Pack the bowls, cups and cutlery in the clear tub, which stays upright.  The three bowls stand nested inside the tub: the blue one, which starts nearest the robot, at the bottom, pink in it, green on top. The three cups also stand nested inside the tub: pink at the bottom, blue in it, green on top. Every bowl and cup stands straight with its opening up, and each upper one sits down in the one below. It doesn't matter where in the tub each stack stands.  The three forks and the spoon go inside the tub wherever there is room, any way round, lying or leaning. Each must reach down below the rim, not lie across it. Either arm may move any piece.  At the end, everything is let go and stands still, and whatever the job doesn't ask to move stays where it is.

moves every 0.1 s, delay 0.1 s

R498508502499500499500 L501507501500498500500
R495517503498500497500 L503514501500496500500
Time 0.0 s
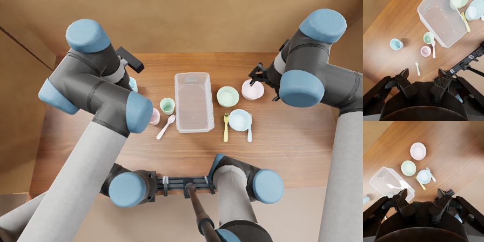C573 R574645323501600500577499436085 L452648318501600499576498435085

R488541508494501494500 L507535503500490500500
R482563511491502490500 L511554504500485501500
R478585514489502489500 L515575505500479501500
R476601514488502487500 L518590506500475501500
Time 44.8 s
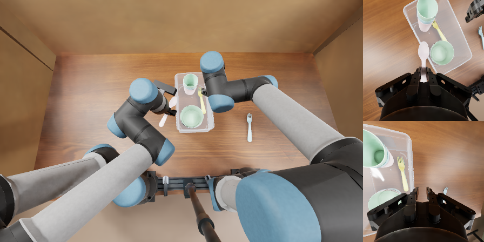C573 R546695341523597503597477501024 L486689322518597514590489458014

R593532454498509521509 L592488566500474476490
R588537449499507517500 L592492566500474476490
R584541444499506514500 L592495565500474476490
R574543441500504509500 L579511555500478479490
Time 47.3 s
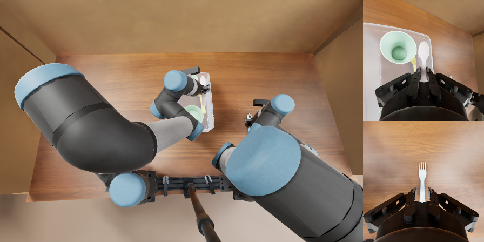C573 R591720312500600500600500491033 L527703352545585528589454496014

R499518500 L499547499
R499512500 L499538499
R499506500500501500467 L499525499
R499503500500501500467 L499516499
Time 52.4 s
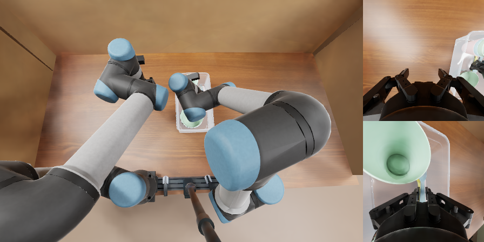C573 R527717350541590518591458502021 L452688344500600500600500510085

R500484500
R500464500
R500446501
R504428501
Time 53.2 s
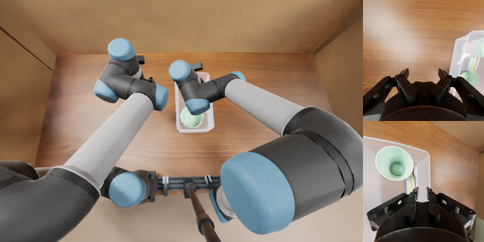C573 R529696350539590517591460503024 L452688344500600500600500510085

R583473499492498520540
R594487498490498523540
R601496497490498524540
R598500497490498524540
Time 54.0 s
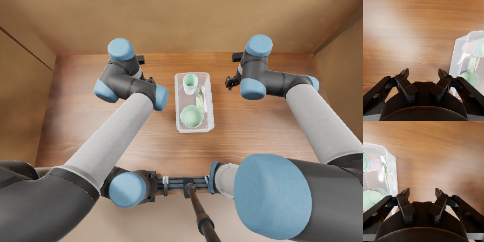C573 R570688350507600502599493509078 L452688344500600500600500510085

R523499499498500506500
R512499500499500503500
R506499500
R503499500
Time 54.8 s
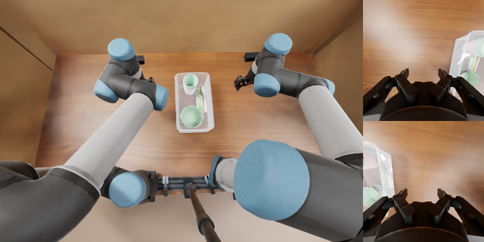C573 R577688349500600499600500509085 L452688344500600500600500510085

hold
hold
hold
hold
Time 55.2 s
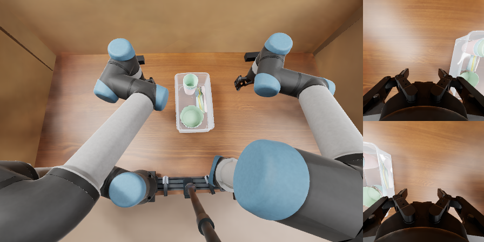C573 R577688349500600499600500509085 L452688344500600500600500510085

hold
hold
hold
hold
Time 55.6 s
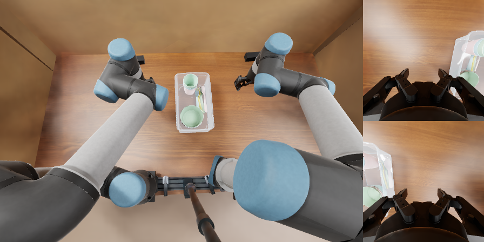C573 R577688349500600500600500509085 L452688344500600500600500510085

hold
hold
hold
hold
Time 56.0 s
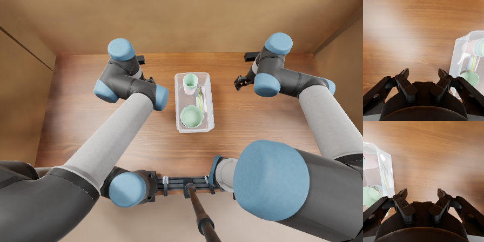C573 R577688349500600500600500509085 L452688344500600500600500510085

done
